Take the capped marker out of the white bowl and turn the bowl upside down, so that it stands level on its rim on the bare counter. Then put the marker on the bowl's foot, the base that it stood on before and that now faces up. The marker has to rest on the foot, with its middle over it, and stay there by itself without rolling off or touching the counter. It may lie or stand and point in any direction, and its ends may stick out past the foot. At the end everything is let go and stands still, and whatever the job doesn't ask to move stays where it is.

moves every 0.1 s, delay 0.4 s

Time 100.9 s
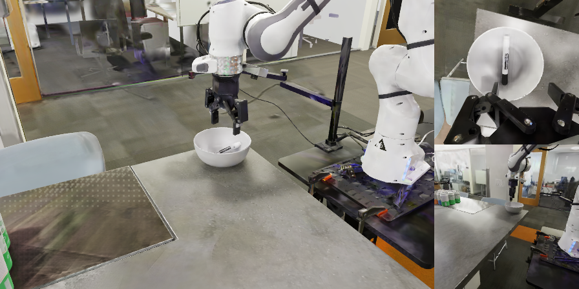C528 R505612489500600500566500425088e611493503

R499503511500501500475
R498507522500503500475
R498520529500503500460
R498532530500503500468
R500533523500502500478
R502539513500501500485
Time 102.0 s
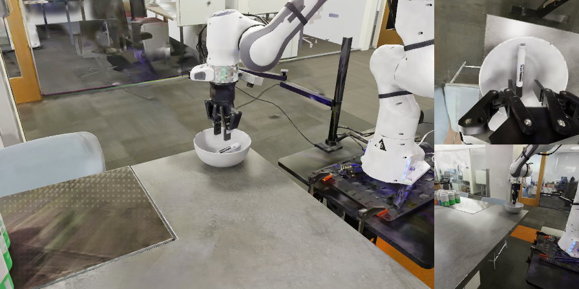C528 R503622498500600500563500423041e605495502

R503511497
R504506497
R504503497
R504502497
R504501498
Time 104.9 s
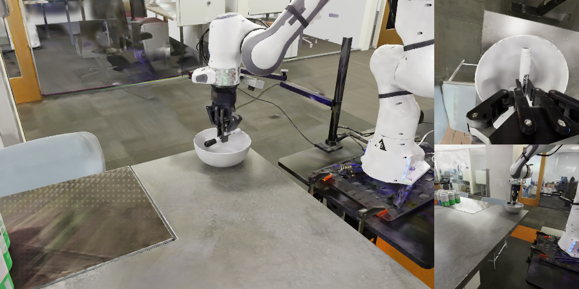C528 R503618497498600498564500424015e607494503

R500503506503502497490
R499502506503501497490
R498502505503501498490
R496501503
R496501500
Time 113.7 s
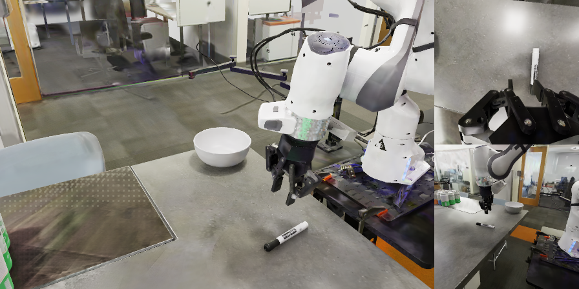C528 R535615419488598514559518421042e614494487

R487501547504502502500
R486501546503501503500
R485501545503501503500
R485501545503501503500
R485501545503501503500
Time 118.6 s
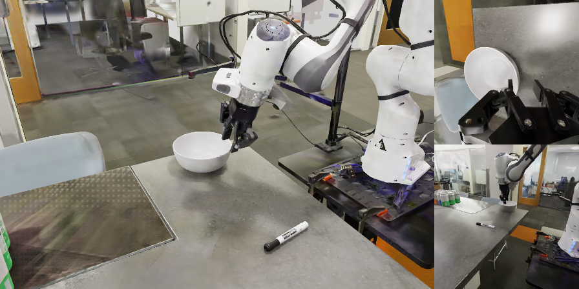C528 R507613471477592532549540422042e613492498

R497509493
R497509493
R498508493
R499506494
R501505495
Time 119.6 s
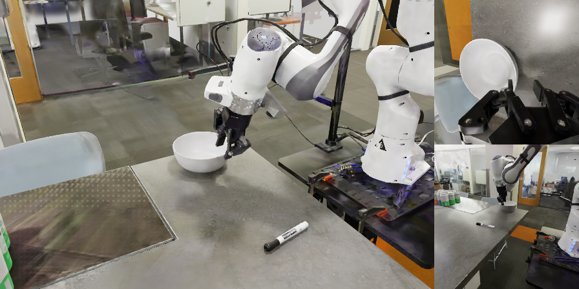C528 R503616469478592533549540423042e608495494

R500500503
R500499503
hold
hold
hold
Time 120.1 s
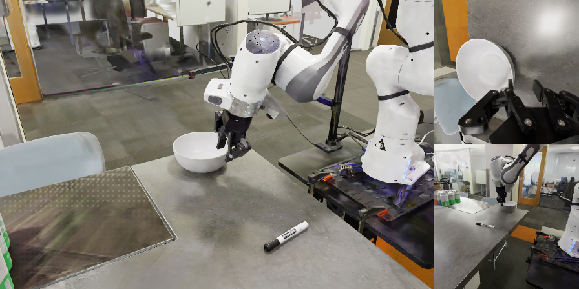C528 R504617467480592534549539422042e608495493

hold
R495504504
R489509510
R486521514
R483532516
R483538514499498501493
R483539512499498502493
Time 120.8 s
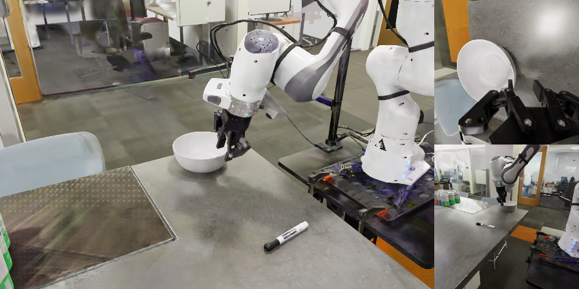C528 R504618468480592534549539422042e607495493

R485533510500497502494
R486527508500497503500
R487519506500497503500
R488513505500497503500
R489509504500498503500
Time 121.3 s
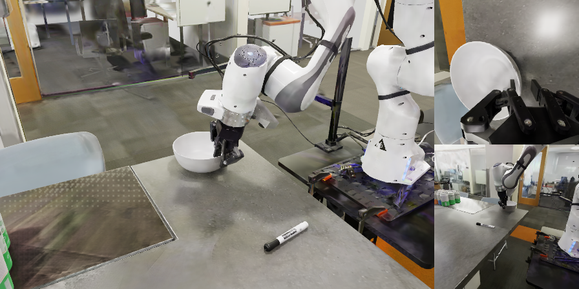C528 R501628474483593534548538421035e601498491

R490506503500498503500
R491504503500497504500
R491503502500497504500
R492503502500498503500
R493502502500498503500
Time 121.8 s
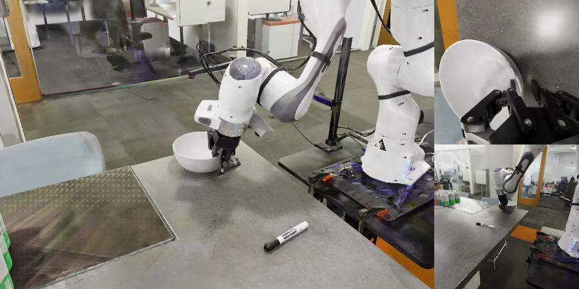C528 R499634475483593533548537421034e597500489

R494502502500498503500
R495502502501498503500
R497502501501499502466
R500501499500500501466
R502500498500500501469
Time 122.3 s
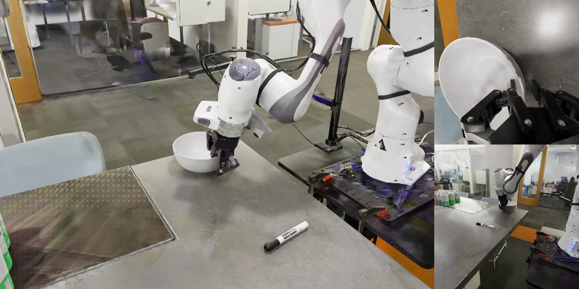C528 R498635476482593533549538421034e596501489

R502499498500500500479
R502499499500500500489
R501498500500501500491
R501498500500501500491
R501498501500500500491
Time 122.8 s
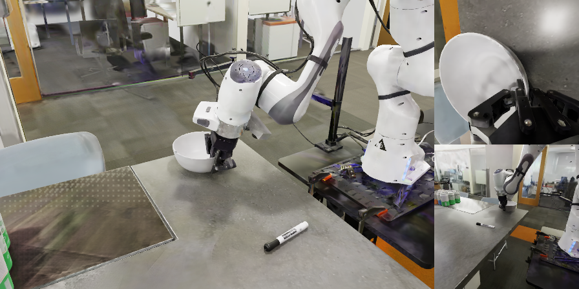C528 R497636476479592533549539422010e595501489

R501498501
R501498501
R501498501
R501498501
R502488500498500499491
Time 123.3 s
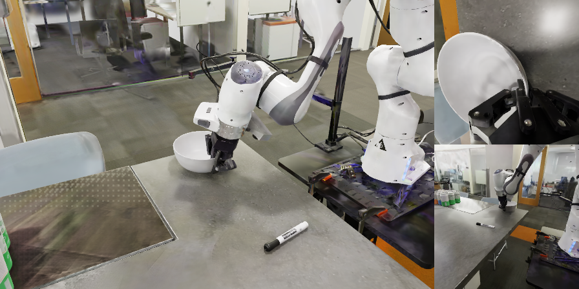C528 R497636476479592533549539422009e596501489

R502477499496500497491
R510465487491500494491
R519455476486500491491
R526454468485499490491
R530458464485499489491
R531466466486498490491
R531471466486498490491
R531473467486498490491
R528474469487499490491
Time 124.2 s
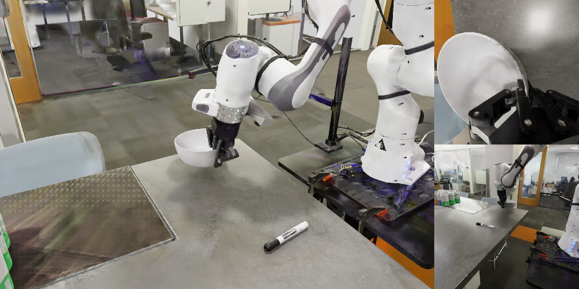C528 R500626469485596522550526417009e601498492

R528473467487499490491
R528471466486498490491
R526471466486498491491
R524471466486498491491
R521472468487498492491
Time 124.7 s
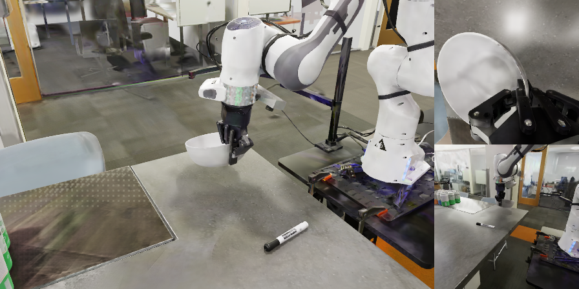C528 R510617456496600506552508415009e608494495

R518474471488498493491
R515477474490498494491
R511481480492499495491
R509483482493499496491
R508484483494499496491
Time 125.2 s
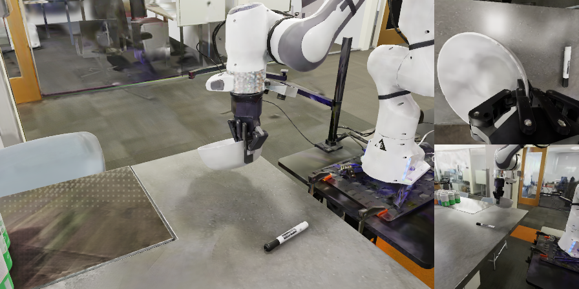C528 R519609445506599490552489415009e613493497

R508485483494498496491
R507485483494498496491
R507485484494498496491
R506485484494498497491
R507485484494499497491
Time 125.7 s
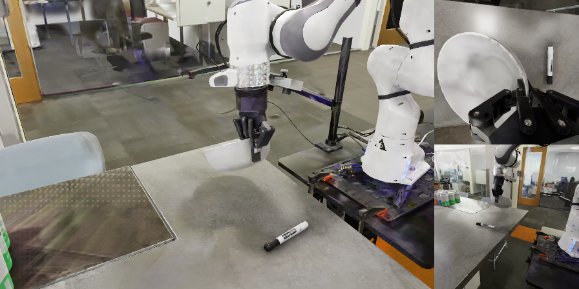C528 R522606441509598485551483416009e615492498

R505486486495499497491
R504487488495499498491
R503488490496498498491
R502489491496498498491
R502490491496498498491
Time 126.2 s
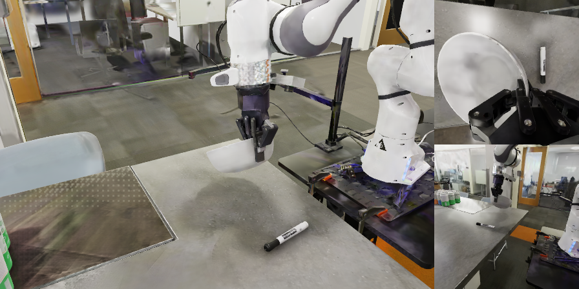C528 R524605438512598482551478417009e616492498

R502490491497499498491
R501491493497499499491
R500494495
R500497499
hold
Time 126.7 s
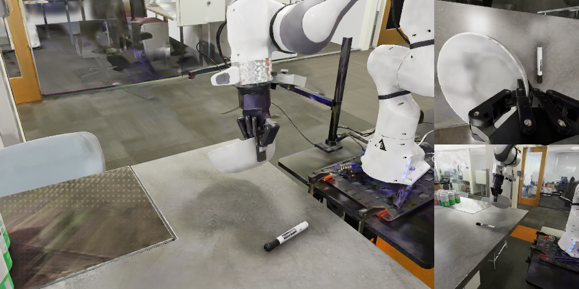C528 R525604437513597480551476417009e616492498

R500501502
hold
hold
hold
hold
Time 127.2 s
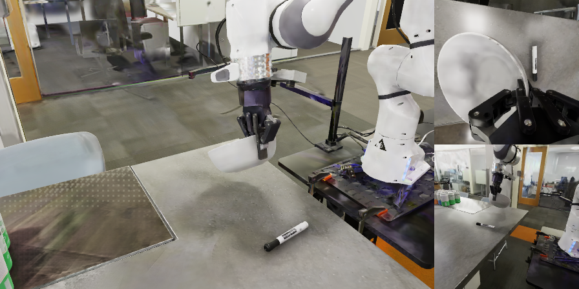C528 R525601435514597478552474418009e616492498

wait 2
R500498501494500496491
R499495501487500492491
R498493502482500488491
R494491504480500487491
R491491503479500487491
R490493501479500487491
R490494499479499487491
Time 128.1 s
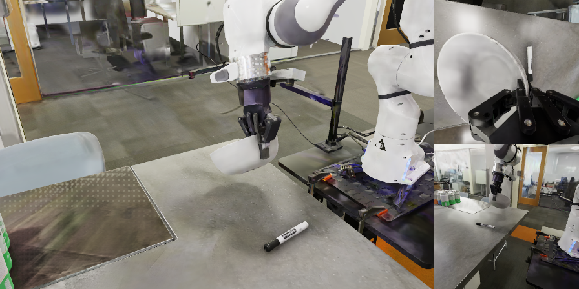C528 R527601434518594471550465421009e616492499

R490495499479499486491
R490495499479499486491
R489496500479500486491
R489496500479500486491
R489496501479500485491
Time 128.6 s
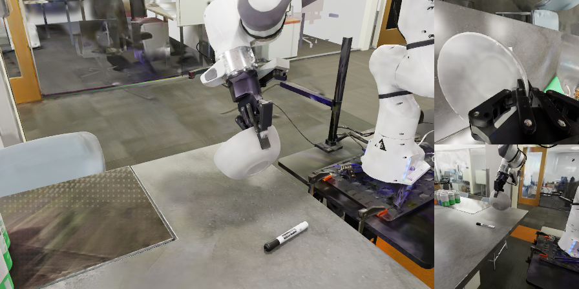C528 R527596436533578446541437434009e611493500

R490497501479499485491
R490497501480499485491
R490499501480499485491
R490499502479499484491
R491501502479499484491
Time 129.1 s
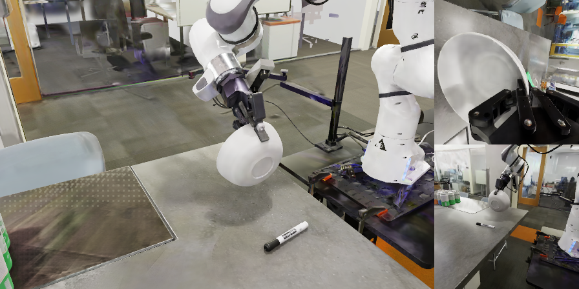C528 R526591435544552427529415456009e600497500

R491503502479499484491
R492507502479499484491
R493509501479499484491
R493512501481499485491
R494515501484498487491
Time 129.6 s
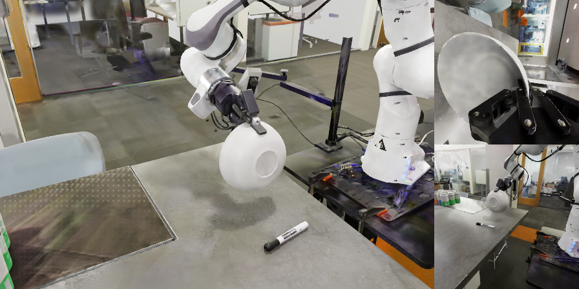C528 R525587436551522417513402482009e587504501

R495515501486498488491
R496513500489498490491
R496513500492498492491
R497514500494498493491
R498514500496498494491
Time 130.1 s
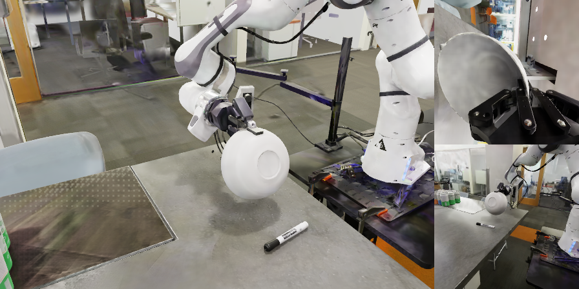C528 R524589437552491415497400509009e574515502

R499514500497498494491
R500515500497498494491
R500515500497498494491
R500515500497498495491
R500515500498498495491
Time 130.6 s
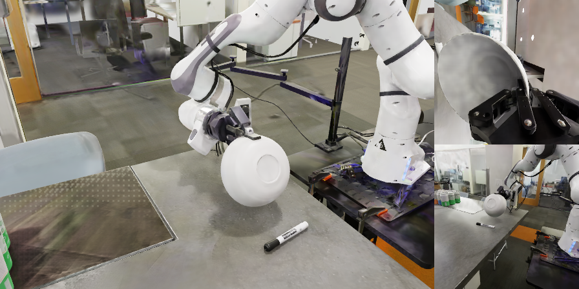C528 R523592437552482416493402516008e569521503

R500516500499498495491
R500516500499498496491
R501514500499498496491
R501513500499498496491
R502512500500498496491
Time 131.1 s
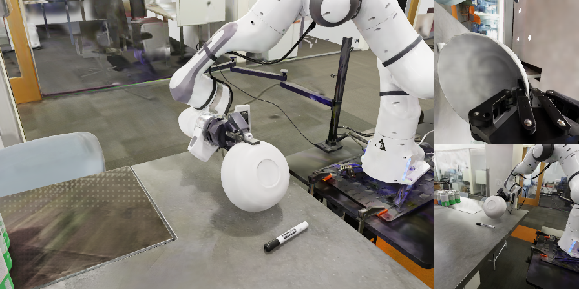C528 R523595437551479417491402519008e567525503

R502511500500498496491
R502511500500498496491
R502511500500498496491
R502512500500498496491
R503512500500498496491
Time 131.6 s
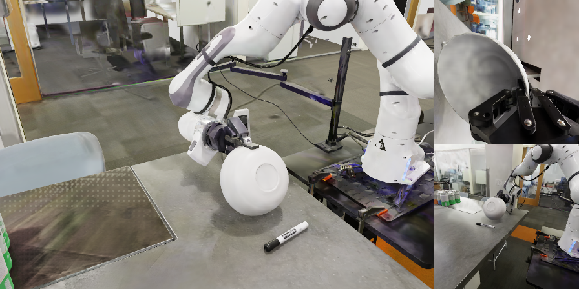C528 R522598437551478417491402520008e565527503

R503512500500498496491
R503512500500498496491
R503512500500498496491
R502513500500498496491
R502513500501498496491
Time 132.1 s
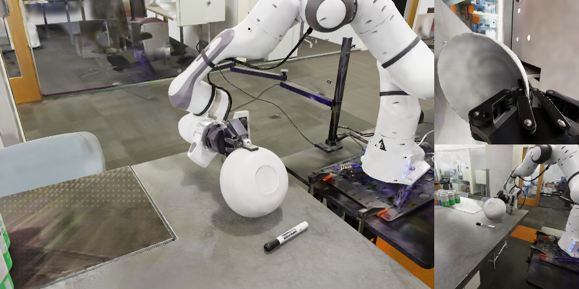C528 R522599437551478417491402520008e565528503

R502513500501498496491
R503513500501498496491
R503513500501498496491
R503513500501498496491
R503514500501498497491
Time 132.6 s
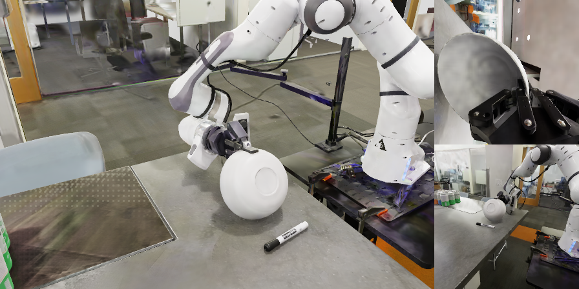C528 R522600437551478417491403521008e564529503

R503515500501498497491
R503516500501498497491
R503517500501498496491
R503517500501498496491
R503517500501498497491
R504517499502498497491
R504517499502498497491
R504517499502498497491
R504517499502498497491
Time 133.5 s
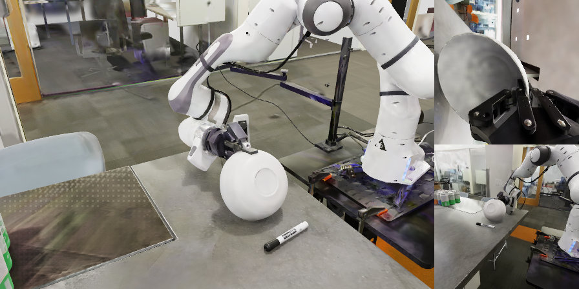C528 R522601437551477417490403521008e563530503

R500500500500500500491
R500500500500500500491
hold
hold
R498501502503500500514
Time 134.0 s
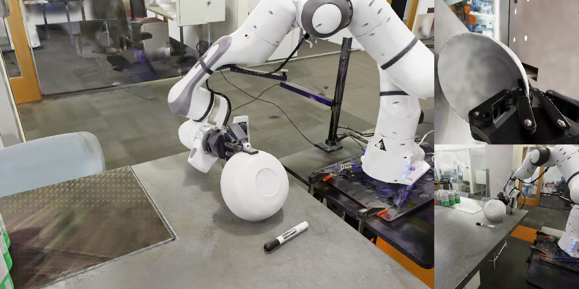C528 R522601437551474418489403523008e563531503

R497502503504499499505
R495504506506499500508
R494506508508499501500
R493508511510499502508
R492510513512499504505
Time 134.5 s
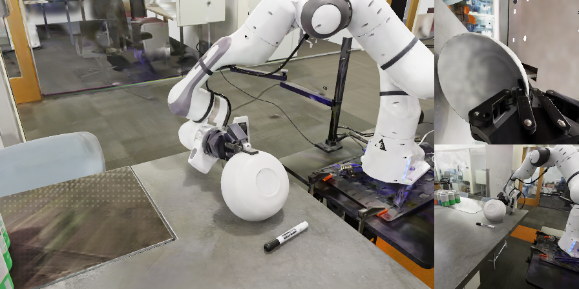C528 R522601437551474418489403523013e562531504

R492512515514499505510
R491512515515499506506
R491512515517499507513
R492512515518499508509
R493512514519499509517
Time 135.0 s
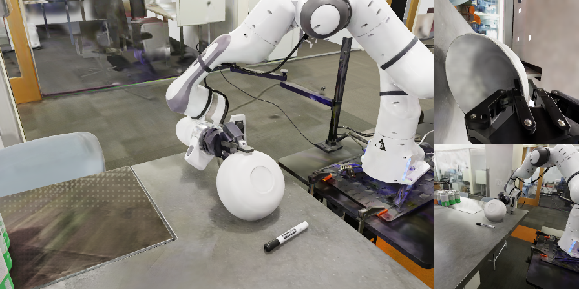C528 R519603440552480417492402518023e562531504

R495513513520499509510
R497515510520499509519
R499516508520499509512
R501518506520499509521
R503519505520500509512
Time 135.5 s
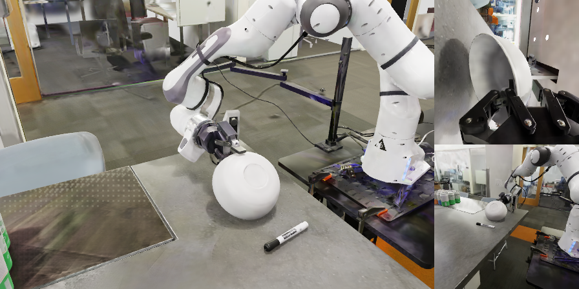C528 R515610446552499415502400502047e563530504

R505519503519500509521
R507519503519500509511
R509517502518500509517
R510516502517500508509
R510511504516501508508
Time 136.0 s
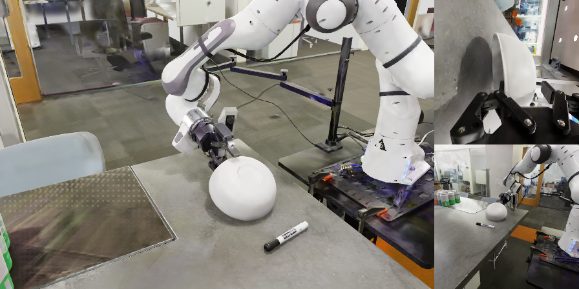C528 R512619447552522417513402482071e566526501

R508508507516501508500
R506504511515501508500
R504501514514501507500
R502498517512501506500
R500497519511501505500
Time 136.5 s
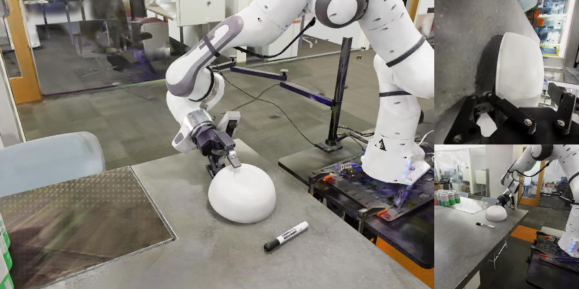C528 R512627447549539422521408468088e569522498

R498496521510501504500
R497496522509502503500
R496496522509502503500
R495496522509501504500
R493493522509501504500
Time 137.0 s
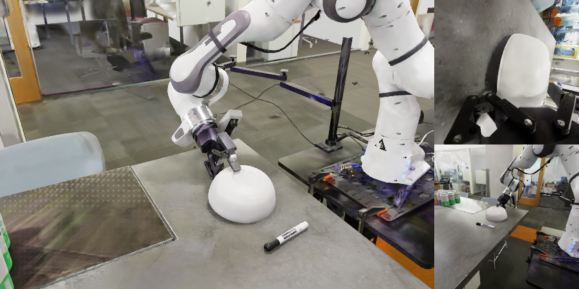C528 R511629450546551427528414458088e572519496

R492489522510501504500
R491481522513501506500
R492474521516501508500
R495463515519501510500
R500453509522501512500
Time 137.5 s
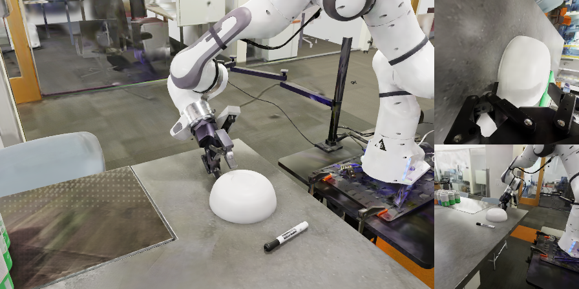C528 R508630456544556430531417453088e573517496

R507450501523502513500
R514451495523502514500
R517465497516502510500
R517479501510502507500
R513493508505503503500
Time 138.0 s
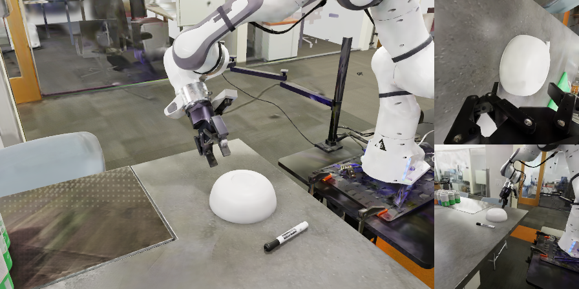C528 R503620461537574444540433438088e581510496

R509501513504503502500
R507503512503503501500
R505501509503502502500
R505498505502501502500
R504496502
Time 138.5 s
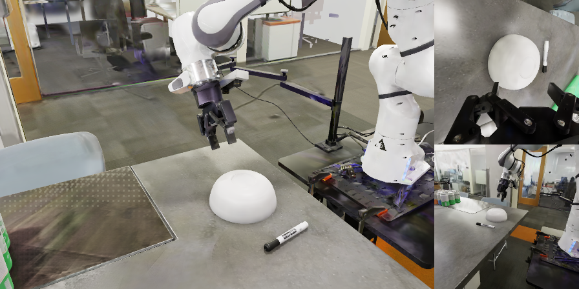C528 R505610457531583453546444431088e593501495

R503495500
R502497500
hold
hold
R498502500
